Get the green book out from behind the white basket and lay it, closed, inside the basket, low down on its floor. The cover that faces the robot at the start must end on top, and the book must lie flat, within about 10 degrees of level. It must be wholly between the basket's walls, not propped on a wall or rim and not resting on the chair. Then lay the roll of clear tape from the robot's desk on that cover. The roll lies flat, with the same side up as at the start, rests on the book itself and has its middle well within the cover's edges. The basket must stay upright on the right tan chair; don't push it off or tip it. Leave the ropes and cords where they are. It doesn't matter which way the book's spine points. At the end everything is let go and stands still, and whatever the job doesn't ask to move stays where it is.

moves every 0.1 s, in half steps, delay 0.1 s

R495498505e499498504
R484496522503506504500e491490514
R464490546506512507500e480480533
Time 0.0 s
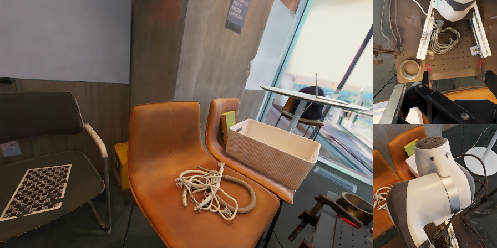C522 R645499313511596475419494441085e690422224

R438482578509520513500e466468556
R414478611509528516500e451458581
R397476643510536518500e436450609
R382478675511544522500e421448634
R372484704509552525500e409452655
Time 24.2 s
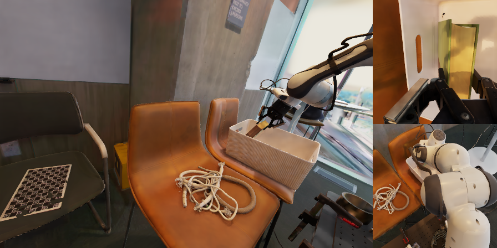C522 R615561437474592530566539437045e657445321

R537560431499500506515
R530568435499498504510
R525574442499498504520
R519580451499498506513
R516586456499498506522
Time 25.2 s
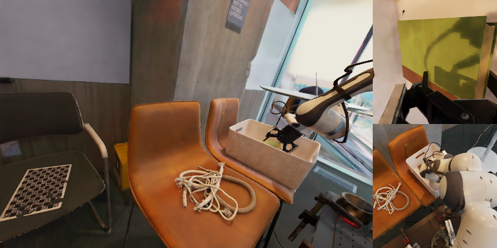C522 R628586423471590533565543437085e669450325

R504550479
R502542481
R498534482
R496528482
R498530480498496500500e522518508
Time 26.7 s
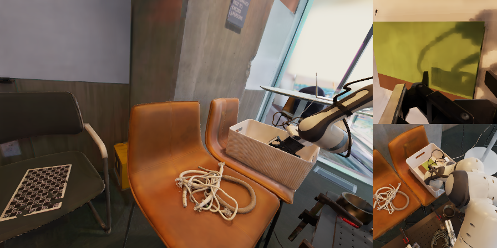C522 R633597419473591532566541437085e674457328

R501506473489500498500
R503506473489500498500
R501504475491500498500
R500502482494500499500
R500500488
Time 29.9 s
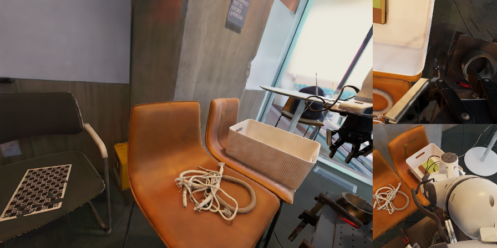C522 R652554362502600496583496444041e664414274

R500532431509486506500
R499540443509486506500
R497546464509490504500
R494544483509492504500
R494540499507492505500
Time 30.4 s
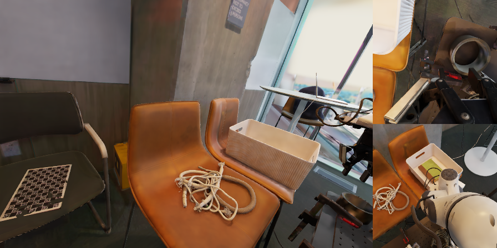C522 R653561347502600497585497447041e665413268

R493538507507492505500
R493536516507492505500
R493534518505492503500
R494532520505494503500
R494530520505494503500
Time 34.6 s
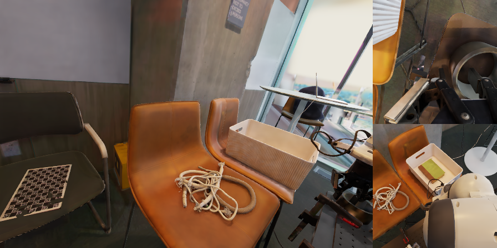C522 R656585345500600500587500451041e664421293

R497508505
R497508505
R496506503
R496506503
R498504502
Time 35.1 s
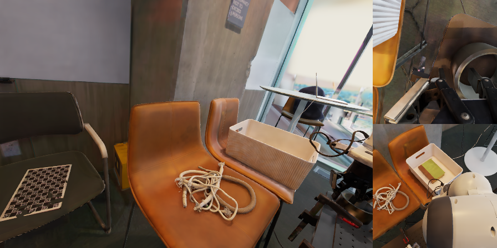C522 R655586345500600500587500450041e664422295

hold
hold
hold
hold
hold
R500498498500500500460
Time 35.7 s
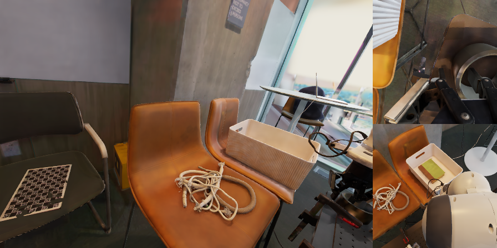C522 R655587346500600500587500450041e663422296

R500498498500500500460
R500496498500500500461
R500496498500500500471
R500496498500500500480
R500494498500500500489
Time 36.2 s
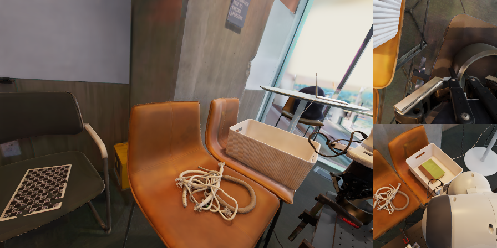C522 R655587346500600500587500450010e663422295

R500468500500500500491
R498440500500500500491
R487400515498500500491
R477366527
R471344539
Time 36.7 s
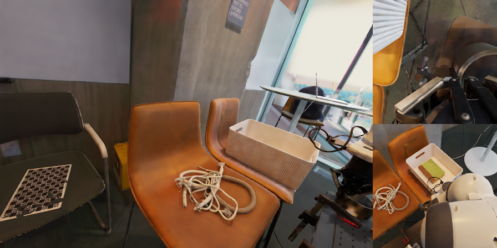C522 R653581348500600500586500449009e664420290

R468336543
R463354550
R459376559
R457418568
R454454575495498503491
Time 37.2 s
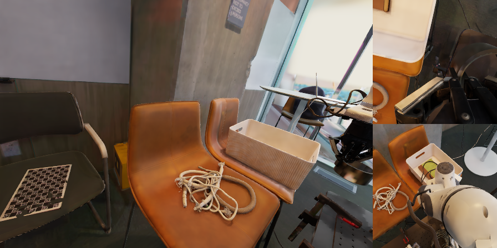C522 R647555359502600502586500450009e663414271

R452480577495500503491
R450498584493500504491
R449508588493500504491
R447512592492500502491
R461514571492500502491
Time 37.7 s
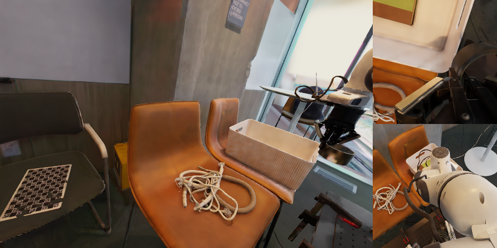C522 R641549372500600504587501450009e662415276

R461512571492500500491
R460510575492500500491
R456508586492500500491
R463508569494500501491
R461514571494500501491
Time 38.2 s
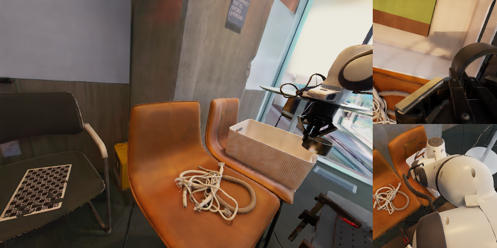C522 R634550387500600503587501450009e661420290

R462518573494500499491
R458520582494500499491
R464518564492500500491
R463526569492502500491
R464532573494502499491
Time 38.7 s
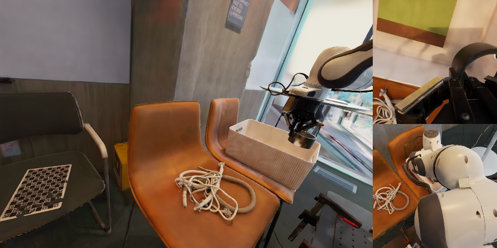C522 R628552400500600503587501450009e659426301

R459536582494500499491
R468530562494500499491
R468538564493500497491
R467542568493500497491
R465548579493500497491
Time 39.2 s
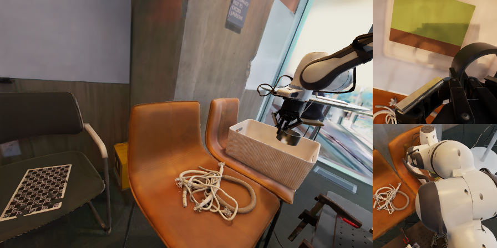C522 R622557412501600502587500450009e656434311

R472540563493502497491
R473546567493502497491
R471550569493502497491
R467554578495500497491
R474544562
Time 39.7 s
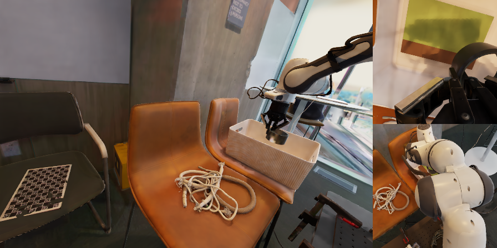C522 R617563423502600501587499450009e653446320

R474554560
R475562560493502497491
R477564560493502497491
R483574546
R490576533
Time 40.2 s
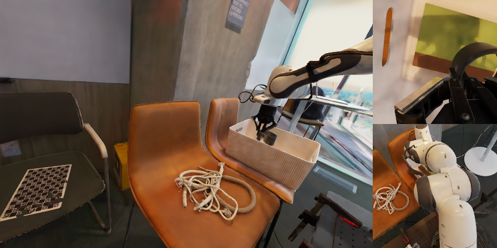C522 R612572433503600500587498450009e649460328

R496572519
R500562512
R500548510
R500538510
R500528508
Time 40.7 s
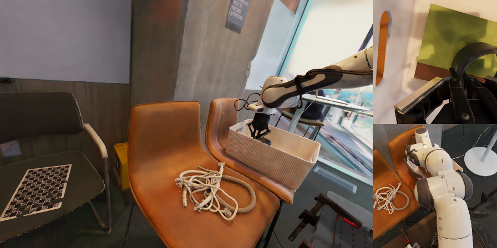C522 R611584435504600499587497450009e647471332

R501524506
R501524504
R503526504
R503528504
R503526504
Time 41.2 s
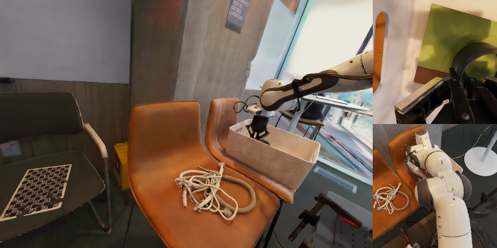C522 R611587436504600499587496450009e646474333

R501520504
R501514504
R501510504
R501508504
R501508504
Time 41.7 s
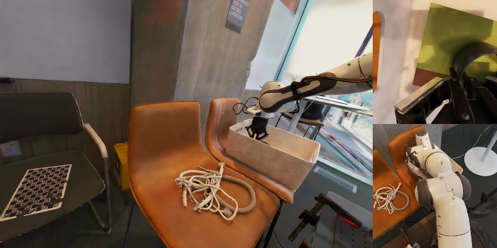C522 R611589436504600499586496450009e646476333

R500508502
R498506500
hold
hold
hold
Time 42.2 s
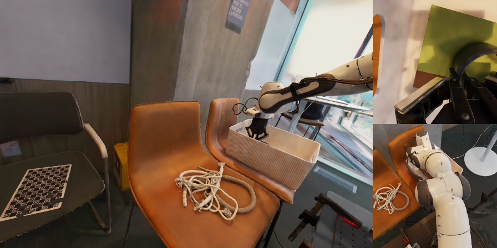C522 R612590437504600499586496450009e646477333

R499502496
R499502496
R499502496
hold
R499502496
R499502496
R499502496500498500524
R499502496500498500524
R499498496500498500523
R500490500500498500514
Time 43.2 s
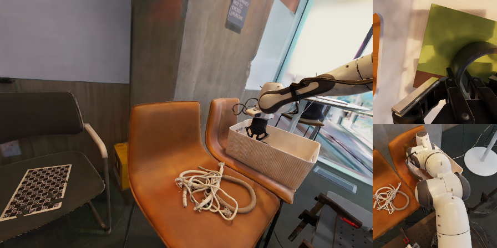C522 R611591436504600498586496450022e646477333

R500460502500498502505
R500434502
R504396497
R510364488
R514344479
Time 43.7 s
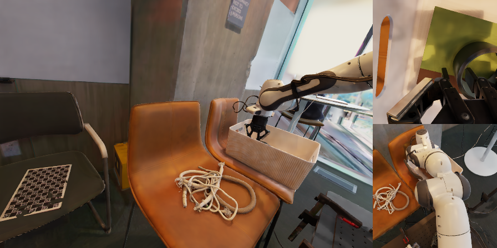C522 R611585438503600500586497450032e646475333

R518338470
R523340461
R524346456
R522390459
R517434464
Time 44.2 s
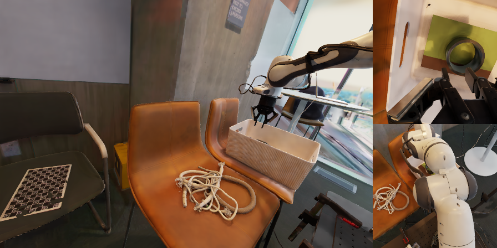C522 R612559438503600500586497450032e648461328

R514470469
R510490471
R509492476
R510488480
R509484486
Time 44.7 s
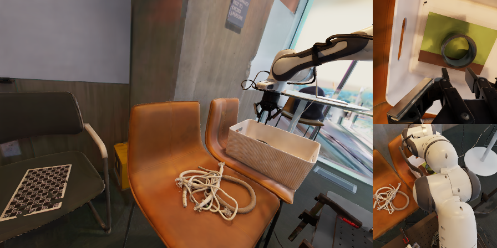C522 R613555435503600499587497450032e649456326

R508486488
R505492493
R503500495
R500504502
R501506506
